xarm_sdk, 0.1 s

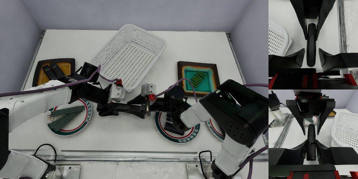R 250 16 86, 10 99 -9, 100 -10 0, 32. L 255 65 80, -6 -78 -62, -100 6 1, 55. Camera 1 5 707, 47 -1 -88, -2 -100 1
right.set_servo_cartesian([250.2, 15.9, 86.2, 178.8, -84.9, 85.8])
right.set_gripper_position(314)
left.set_servo_cartesian([255.3, 65.4, 80.0, 178.7, -51.5, -92.6])
left.set_gripper_position(546)

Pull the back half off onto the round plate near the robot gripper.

right.set_servo_cartesian([249.0, 16.1, 87.2, 177.8, -85.1, 87.1])
right.set_gripper_position(193)
left.set_servo_cartesian([253.5, 64.6, 73.6, 179.9, -65.1, -94.9])
left.set_gripper_position(554)
